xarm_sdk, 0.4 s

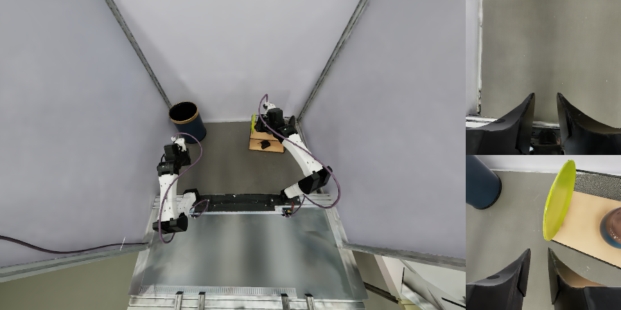R 390 -118 333, 80 37 -48, 25 -92 -30, 26. L 209 330 247, 70 7 -71, 9 -100 -1, 32. Camera -171 8 962, 49 4 -87, 0 -100 -4
right.set_servo_cartesian([389.8, -118.4, 333.1, -148.5, -55.6, -11.7])
right.set_gripper_position(251)
left.set_servo_cartesian([208.6, 330.2, 246.8, -179.4, -44.6, 4.6])
left.set_gripper_position(311)

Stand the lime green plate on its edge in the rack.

right.set_servo_cartesian([365.6, -129.7, 334.0, -149.9, -54.2, -10.6])
right.set_gripper_position(252)
left.set_servo_cartesian([208.6, 330.1, 246.8, -179.5, -44.6, 4.5])
left.set_gripper_position(302)
